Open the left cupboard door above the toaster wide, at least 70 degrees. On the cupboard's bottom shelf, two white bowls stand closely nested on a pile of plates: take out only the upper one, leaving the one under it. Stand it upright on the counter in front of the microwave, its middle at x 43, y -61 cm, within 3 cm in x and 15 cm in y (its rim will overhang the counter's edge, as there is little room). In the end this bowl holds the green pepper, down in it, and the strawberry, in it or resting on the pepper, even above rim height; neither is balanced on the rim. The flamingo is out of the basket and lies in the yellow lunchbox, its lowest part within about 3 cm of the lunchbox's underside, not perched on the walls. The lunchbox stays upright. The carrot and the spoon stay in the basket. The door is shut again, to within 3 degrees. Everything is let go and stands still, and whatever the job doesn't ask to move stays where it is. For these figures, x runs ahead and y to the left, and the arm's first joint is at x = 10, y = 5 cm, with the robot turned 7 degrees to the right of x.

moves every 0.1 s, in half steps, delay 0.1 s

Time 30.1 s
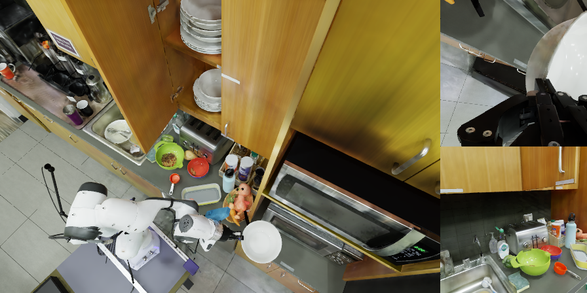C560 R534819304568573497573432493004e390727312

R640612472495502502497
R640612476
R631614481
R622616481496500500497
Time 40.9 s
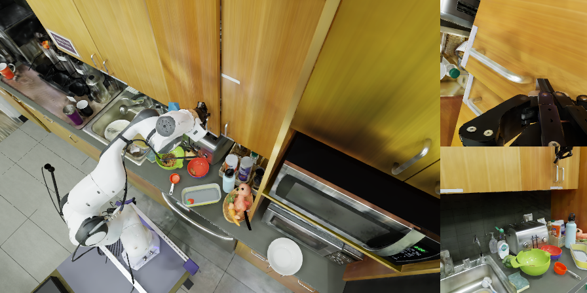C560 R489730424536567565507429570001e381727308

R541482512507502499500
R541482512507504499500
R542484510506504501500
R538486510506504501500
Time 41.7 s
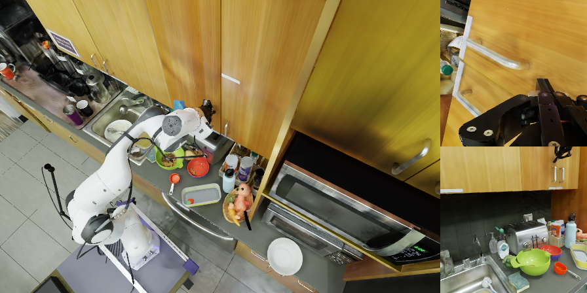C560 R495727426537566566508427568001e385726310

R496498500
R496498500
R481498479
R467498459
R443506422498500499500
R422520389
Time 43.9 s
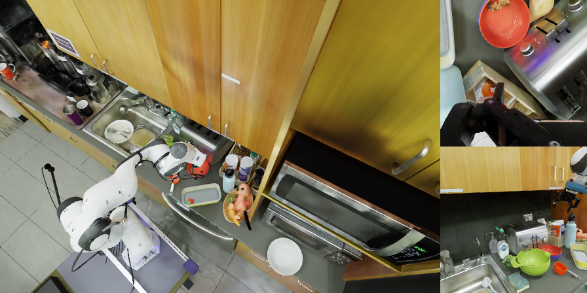C560 R469812415512591540473464589084e383727304

R443664559471472495500
R430654568473474495500
R412632577477480497500
R398612587479484496500
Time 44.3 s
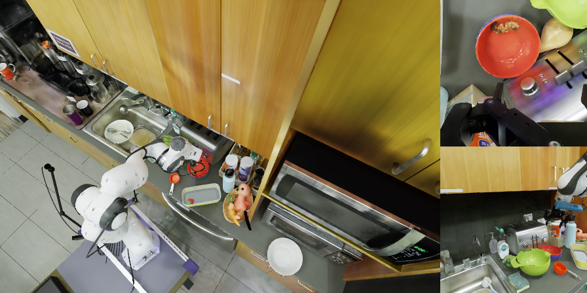C560 R459836426509595529459477588084e394726318

R387584595486488497500
R379566598487492498500
R373552597491494500500
R372546599492496498500
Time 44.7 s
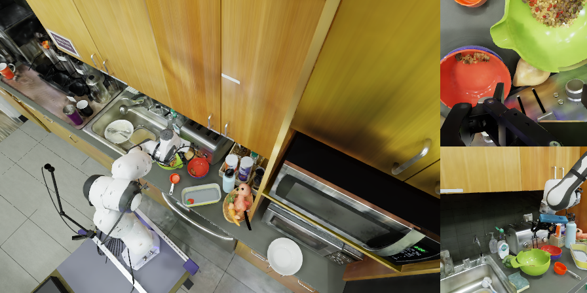C560 R437851443507597522453484587084e403728332

R372542599492496498500
R373544600492498498500
R398546601492498498500
R425546603492500498500
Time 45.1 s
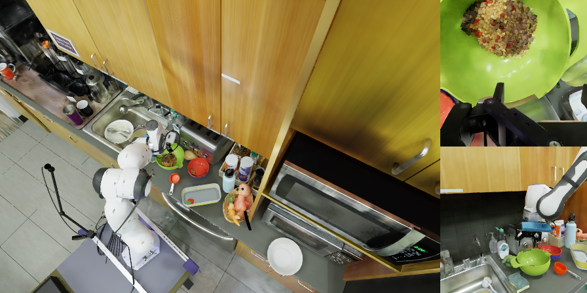C560 R415856459506597521450485585084e409733345

R474546610492500498500
R513546616493502496500
R538540602491502495500
R545534583492502494500
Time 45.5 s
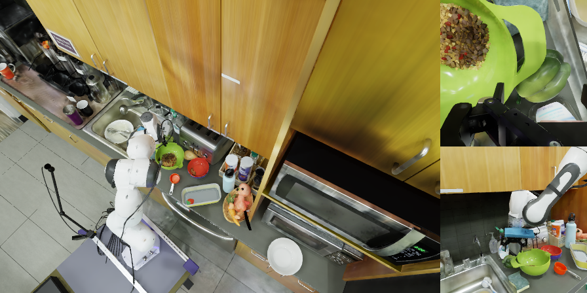C560 R409861474505598521450485585084e414740357

R536522552494502495500e510540547
R526510524495500493500
R517500502495498493500
R512494490495498493500
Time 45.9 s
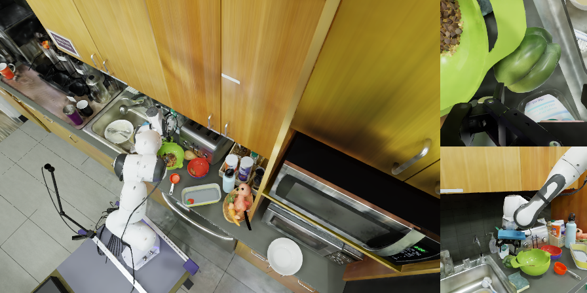C560 R413866484505598520451485586084e417747366

R514490485494498495500
R516492481492498494500
R514492485494498495500
R511492488496498494500
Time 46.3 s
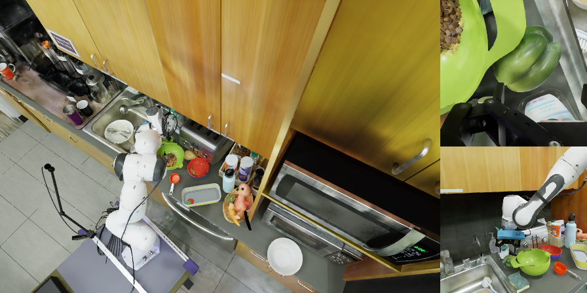C560 R413866484506598518451487586084e417748366

R505492489
R504494493
R502496492
R501498494
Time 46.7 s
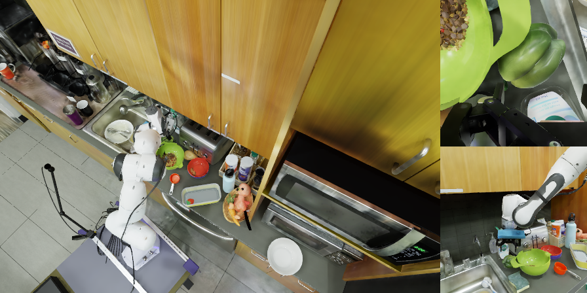C560 R414865483507598517450489586084e416747366

R501502494
R499502493
R498502495
hold
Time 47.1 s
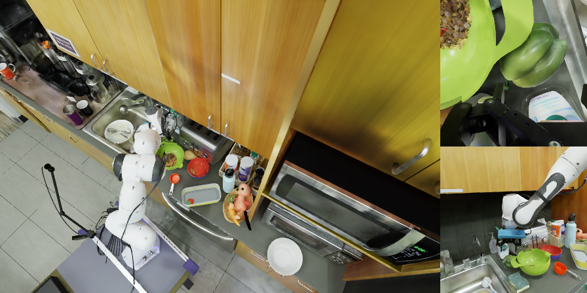C560 R414865482508598517450489586084e416747366

hold
hold
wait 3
R497500505504512502500
R493500510504526502500
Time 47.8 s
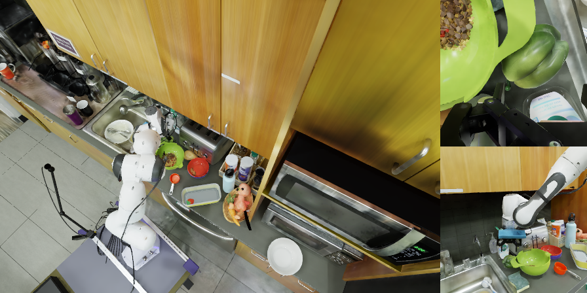C560 R414864482508598517451489586084e415747365

R487500512505542503500
R483498516506552501500
R480496521506558501500
R480494526506562501500
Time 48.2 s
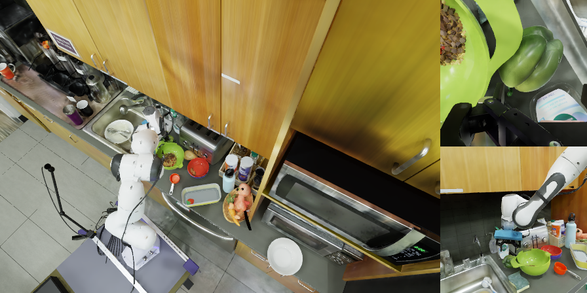C560 R412865482511598517472487595084e413747366

R484494528504564500500
R486496527503564499500
R486500527503564499500
R486504527503564499500
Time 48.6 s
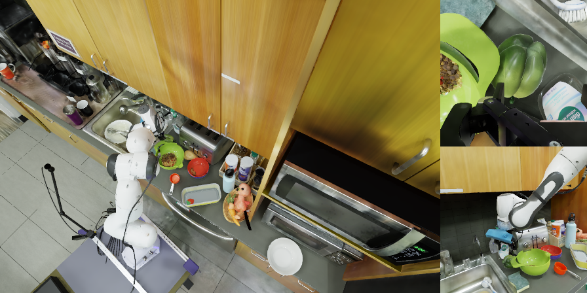C560 R410863484516597516499483599084e409747367

R485512526502564501500
R485518526502564501500
R486528522502562501500
R487534521502560501500
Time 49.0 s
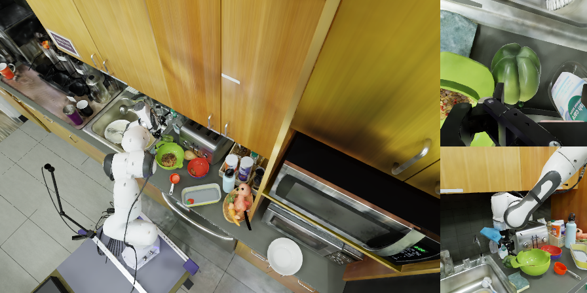C560 R408862485520597513531481593084e405748369

R487542516502558501500
R487546512501558503500
R488546510501554503500
R489546508501550503500
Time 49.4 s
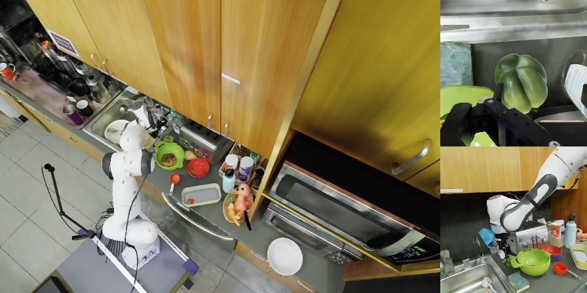C560 R407866485524597509559478578084e401751372

R489540508501540503500e472532529
R487536507498532504500e469528525
R485530508498522504500
R483524512498516504500
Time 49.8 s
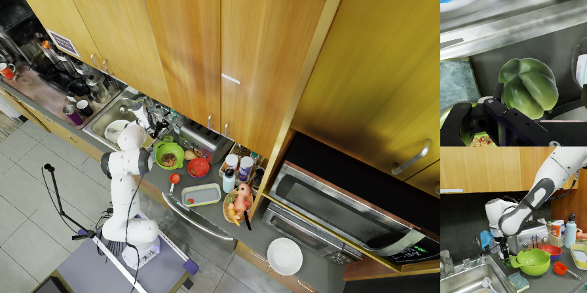C560 R408869485526596506571476567084e399752374

R484522510497512505500
R486520511497508505500
R487520512497506505500
R486520511497504505500
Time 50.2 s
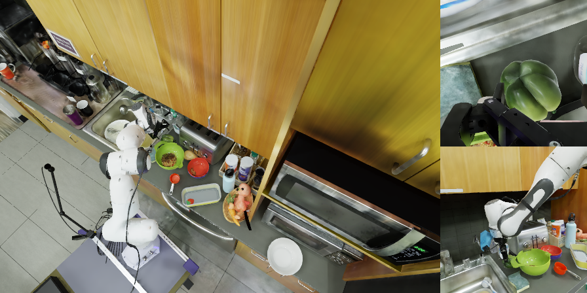C560 R407869485526596506573476564084e398753374

R486520511496504504500
R488518510
R491512509
R495506506
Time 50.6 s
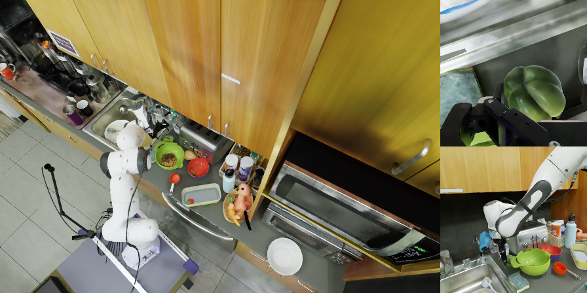C560 R406871485525597505574478563084e397754376

hold
hold
R502496496
R502496496
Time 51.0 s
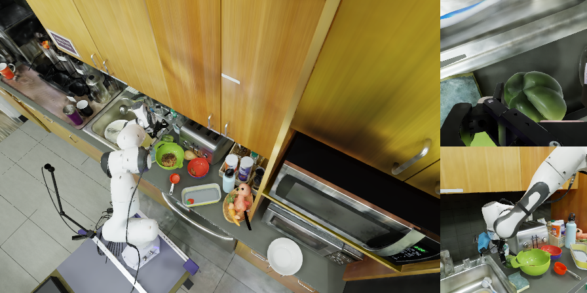C560 R405872486525597504575479563084e397756377

R502498496
R502498496
R502498496
R502498496
R502498496
R502498496
R500498496
R500498496
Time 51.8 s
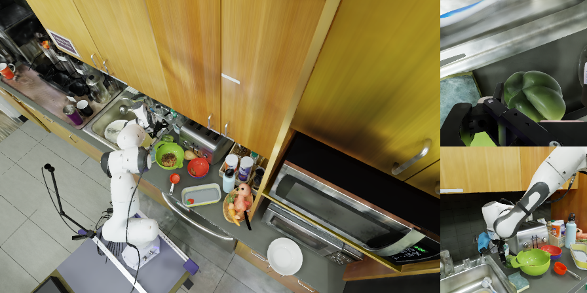C560 R405872486525597504574479563084e397756377

R500498496
R500498496
R500498496
R500498496
R500498496
R501500494499500497492
R502500492498500495492
R503502490496500491494
R505502491494500486500
R504500493495500484512e462508505
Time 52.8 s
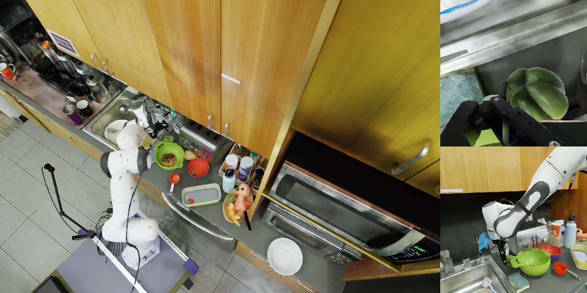C560 R406872485525597502574479564076e396755376

R505500498495500484512e457510505
R503500504497502487512
R499502506498502490500
R499504511
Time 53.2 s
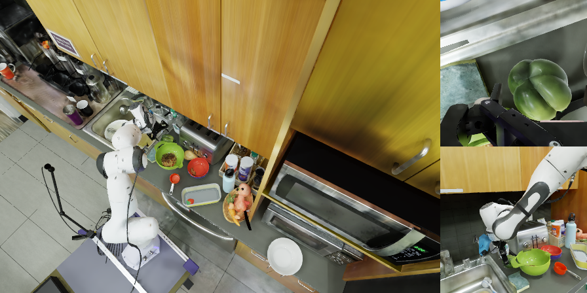C560 R406872482531595499573477565088e392755376

R501504512
R500504513
R499504515
R497506514
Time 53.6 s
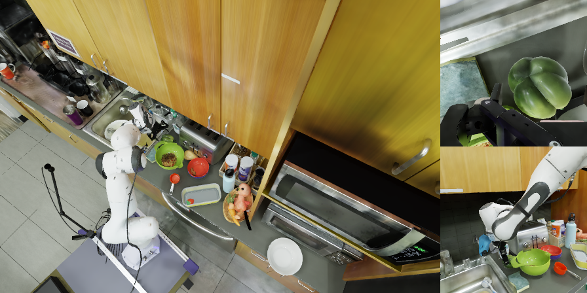C560 R407872482532595499572476565088e391755376

R497506514
R499508511
R501506507
R503502504
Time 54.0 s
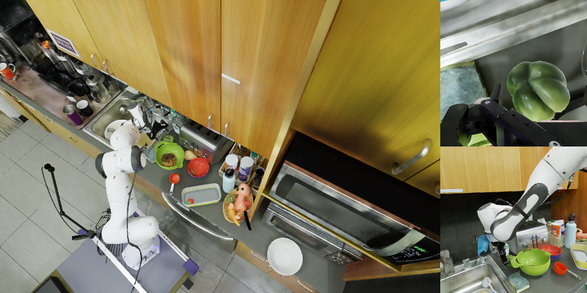C560 R406872484533594499573475564088e391757377

hold
hold
hold
hold
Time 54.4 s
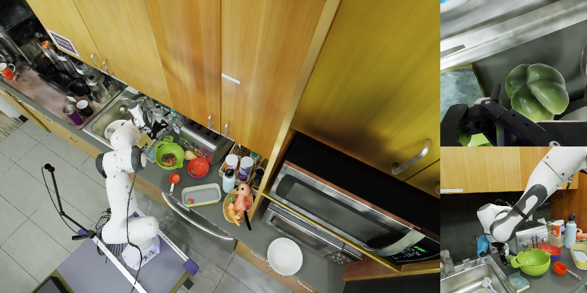C560 R406873484533594499573475564088e391758378

hold
R508512493496500496500
R517526488490502493500
R524538488486502488500
R529546492487504487500e472546529
R523542498489502486500e468546528
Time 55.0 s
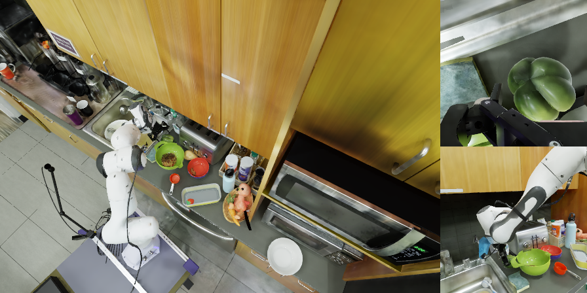C560 R409875481536593493573476564088e390759379

R515538501490502488500
R504528502492502494500
R503520504495504497500
R502512505
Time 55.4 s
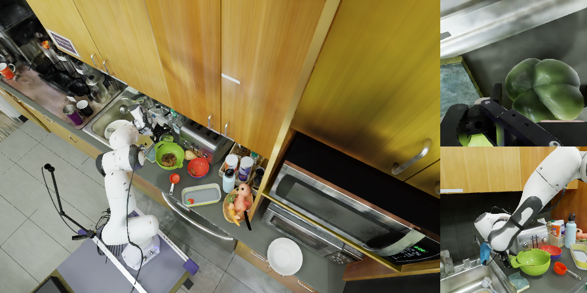C560 R412880480543589488571474565088e386764382

R500508504e486514506
R496506503e486508502
R494506504
R492506503498498504460
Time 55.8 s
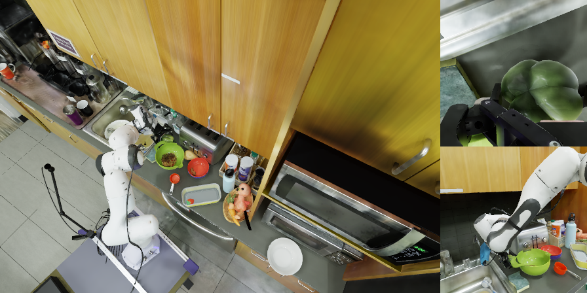C560 R413881481544589487573473563088e385766383

R495506502497498505460
R497506501497498505460
R500506500498498504460
R500508500499498502460
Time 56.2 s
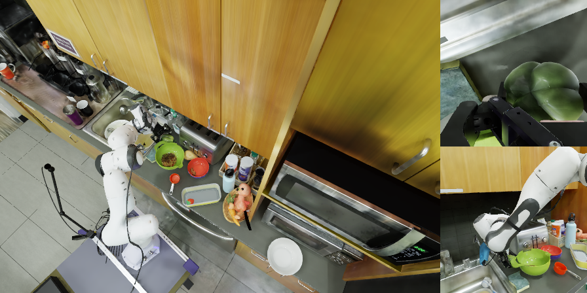C560 R412880481543589487573474564077e385766383

R500508500499498502460
R500508500
R500508500
R498508499
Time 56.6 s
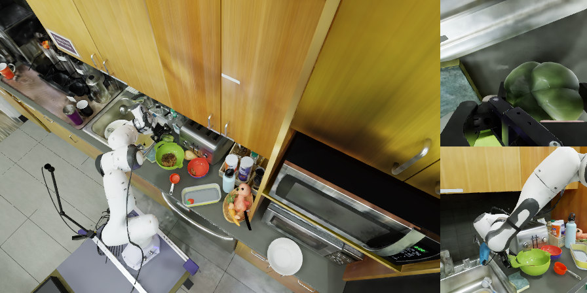C560 R412880481542590487572475564077e385766383

R498508499
R498508499
R498508499
R498508499
R498508499
R498508499
R498508499
R498508499
R498508499
R497484510506498505490
R496460521511494510490
R493430532521490517490
R494400535527488522490
R491382513537490530490
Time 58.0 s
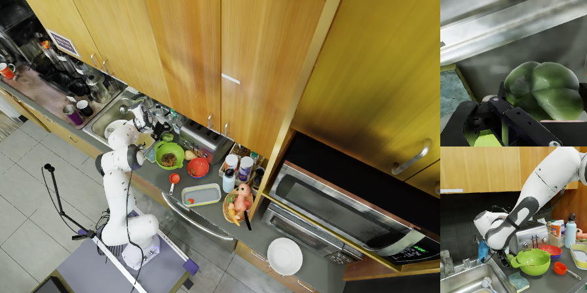C560 R411876487538592495571474566077e386762380

R486376484545490534490e537364391
R487382442546492537490e541352366
R486392408542492537490
R501406361526492533490
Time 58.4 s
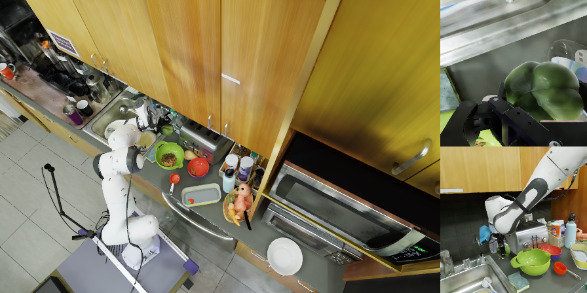C560 R412863491525596515572471563077e390752372

R515416328512490530490
R533428306500488527490
R546432299493488523490
R563446303488490519490
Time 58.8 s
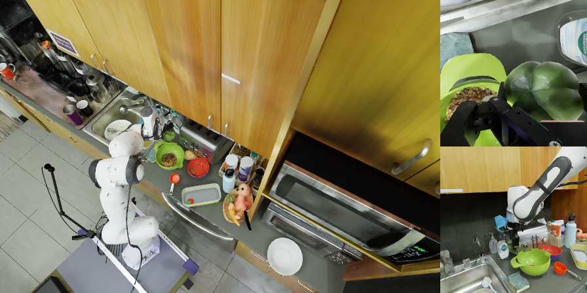C560 R419852469510598519574480564077e398736353

R577460308484492514490
R588472316481496511490
R594478323481498511490
R595478329481498511490
